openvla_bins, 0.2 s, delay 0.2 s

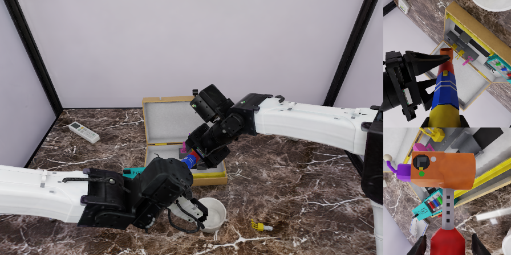R 11 79 715, -41 45 79, 66 75 -8, 46. L -29 100 609, 30 -23 93, -69 62 37, 29. Camera 663, -1 -76 -65

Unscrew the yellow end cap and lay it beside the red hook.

128 128 128 128 128 128 123 127 128 127 128 129 128 49
